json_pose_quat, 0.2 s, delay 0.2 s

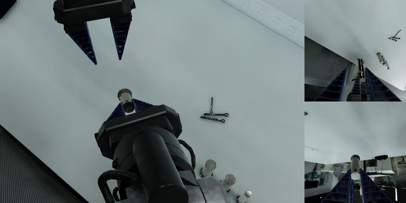R 346 -19 168, 43 57 -70, -83 56 -6, 20. L 386 61 196, -22 -33 -92, 77 -64 5, 41. Camera 177 -207 717, 33 27 -91, 63 -78 0
{"right": {"position": [0.346, -0.019, 0.168], "rotation": [0.355, -0.443, 0.808, 0.160], "gripper": 0.020}, "left": {"position": [0.386, 0.061, 0.196], "rotation": [0.106, 0.889, 0.411, -0.172], "gripper": 0.041}}

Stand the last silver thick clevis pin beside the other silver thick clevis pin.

{"right": {"position": [0.360, -0.059, 0.148], "rotation": [0.246, -0.545, 0.795, 0.105], "gripper": 0.008}, "left": {"position": [0.388, 0.071, 0.209], "rotation": [0.107, 0.890, 0.410, -0.170]}}
